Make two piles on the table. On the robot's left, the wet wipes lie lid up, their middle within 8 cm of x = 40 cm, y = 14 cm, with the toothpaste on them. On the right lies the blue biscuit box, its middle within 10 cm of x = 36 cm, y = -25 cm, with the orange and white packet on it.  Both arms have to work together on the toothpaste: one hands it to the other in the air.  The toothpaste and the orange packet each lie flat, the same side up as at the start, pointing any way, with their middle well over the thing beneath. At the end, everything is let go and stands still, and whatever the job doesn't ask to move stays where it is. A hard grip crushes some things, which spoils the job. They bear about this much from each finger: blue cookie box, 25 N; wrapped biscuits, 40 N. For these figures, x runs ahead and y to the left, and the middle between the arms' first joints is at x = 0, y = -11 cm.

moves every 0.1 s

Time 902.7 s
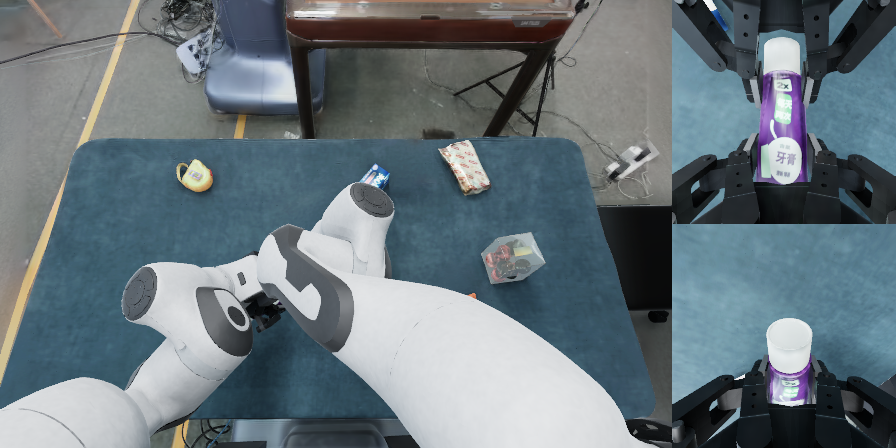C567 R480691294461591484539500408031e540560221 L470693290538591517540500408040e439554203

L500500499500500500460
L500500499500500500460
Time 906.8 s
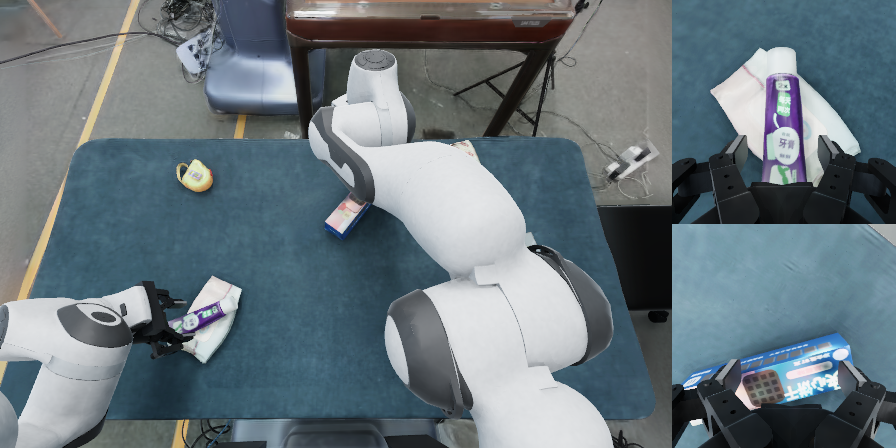C567 R516700371499600495582503558085e540596263 L421701279538591518540501409062e428554204

R505506511502494500500 L496490497
R502503508502495500500 L497495497
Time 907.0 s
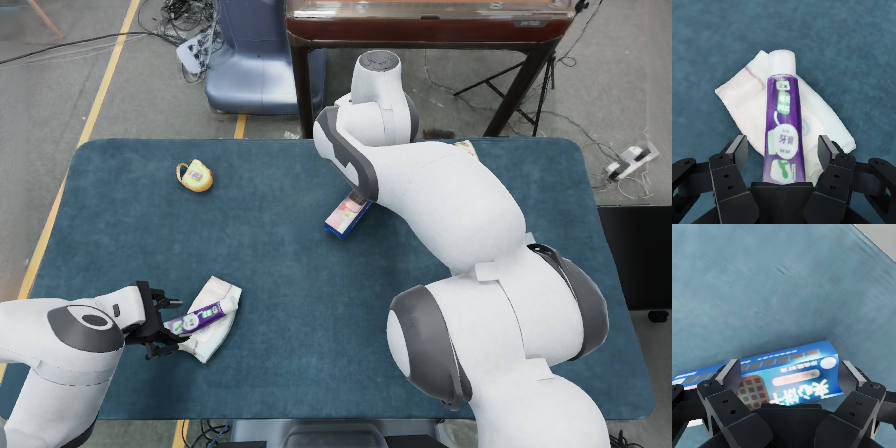C567 R518701373499600496579503561085e541598264 L420699279538591518540501409062e429554202

R501502509501494500500 L497495498
R504504510501494500500 L497493498
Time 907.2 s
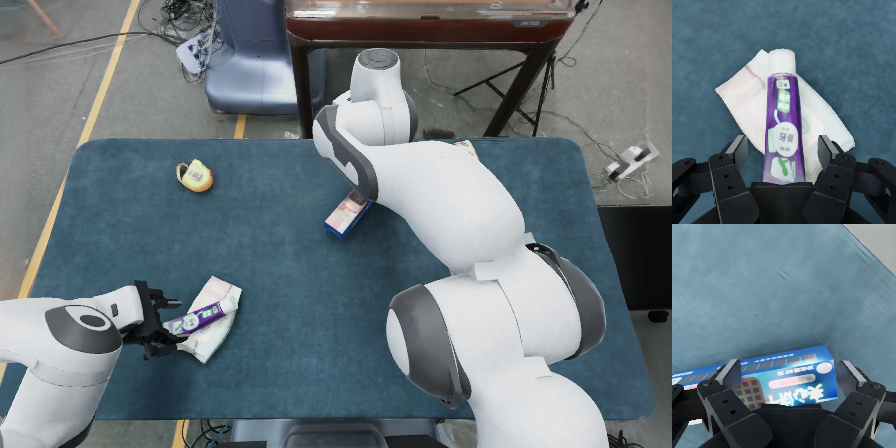C567 R518701374499600497576502564085e541599265 L420698279538591518540501409062e429554201

R504505509501495500500 L498493498
R502503507501495499500 L498496497
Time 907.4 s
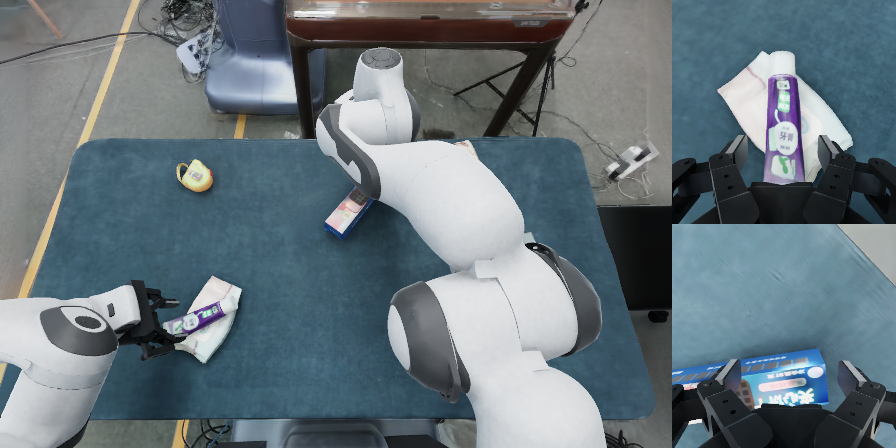C567 R519702376500600498574502567085e542601266 L419697279538591518540501409062e430553199

R500502507502495499500 L497496497
R502504507501496500500 L497495497
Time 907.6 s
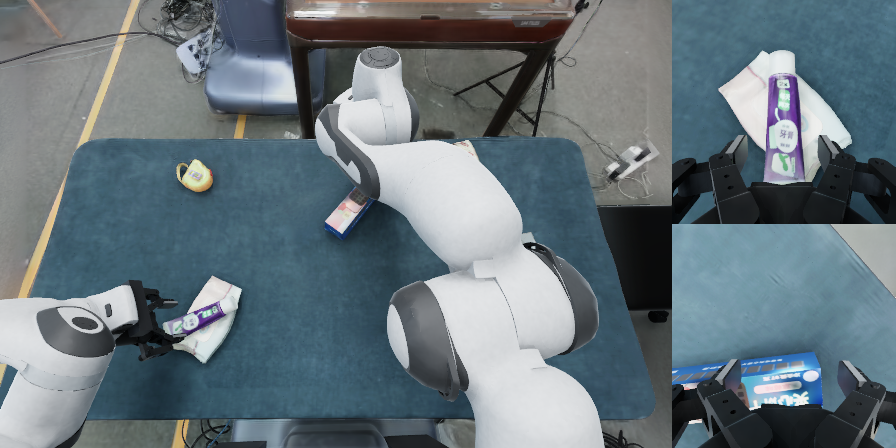C567 R519702377500600499572501570085e542602266 L419696278538591518540501409062e430553198

R502504506501497500500 L498495498
R501503504 L499497499
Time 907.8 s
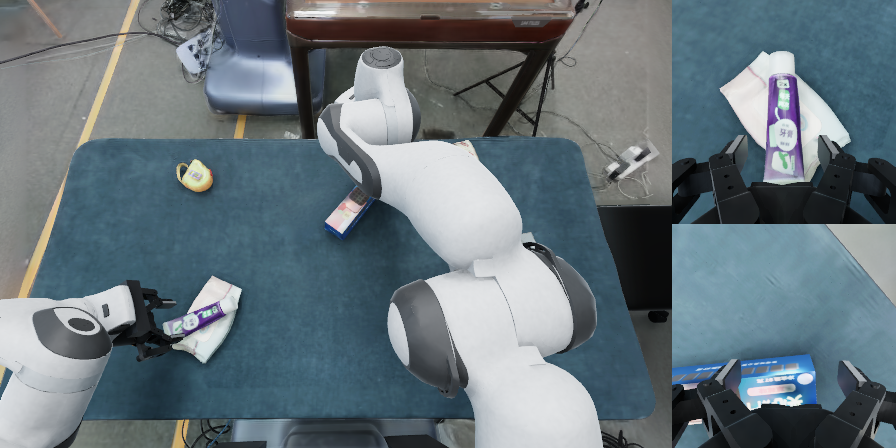C567 R520703378500600499571500571085e542603266 L418695278538591518540501409062e431553197

R499501501
R498501500
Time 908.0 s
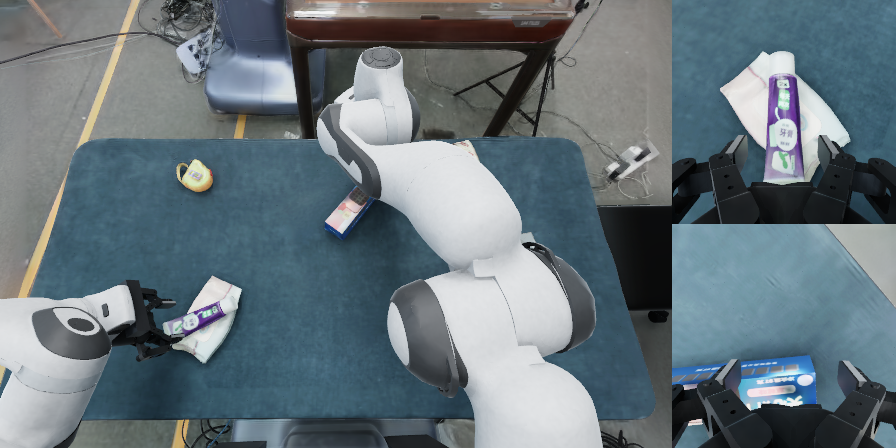C567 R520703378500600499571500571085e542603267 L418695278538591518540501409062e431553197

hold
hold
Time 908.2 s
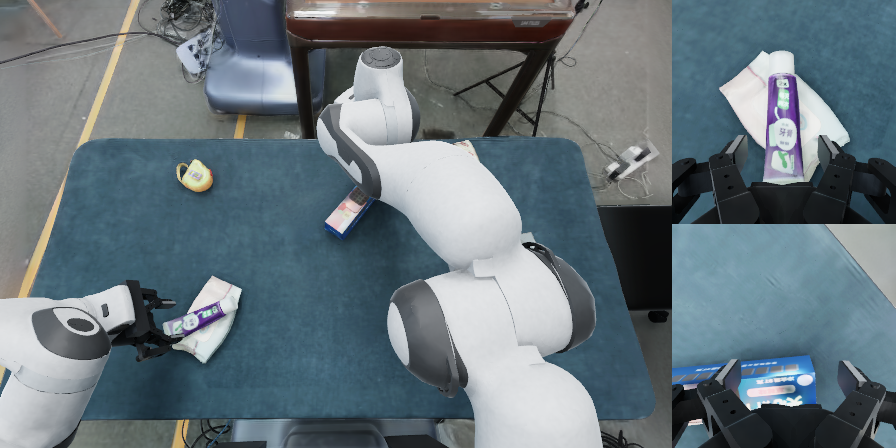C567 R520703378500600499571500571085e542603267 L418695278538591517540500409062e431553197

hold
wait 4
R500512500
